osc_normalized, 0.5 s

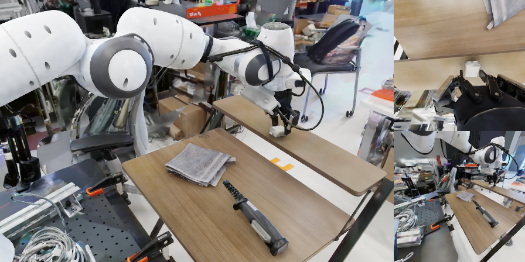R 863 36 157, 24 0 -97, 0 100 0, 54. Camera 160 -554 686, 46 72 -53, 84 -54 0

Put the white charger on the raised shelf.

[-0.019, 0.000, 0.062, 0.000, 0.000, 0.000, -0.20]
